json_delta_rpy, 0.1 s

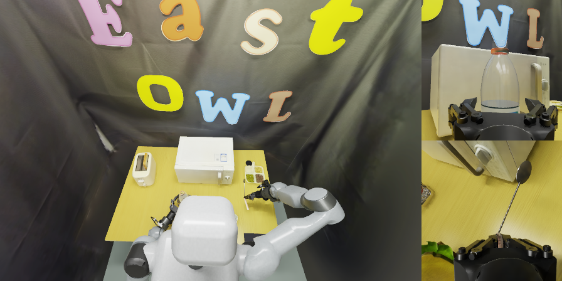R 413 -286 128, 16 53 -83, 49 -77 -40, 9. L 398 148 126, 84 -53 14, -53 -85 1, 88. Camera -72 -51 1382, 62 2 -78, 3 -100 0

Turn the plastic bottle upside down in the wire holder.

{"right": {"position": {"x": -0.5, "y": 8.4, "z": 5.0}, "rotation": {"roll": 1.8, "pitch": -1.7, "yaw": 1.5}, "grip": 0.00}, "left": {"grip": 0.80}}
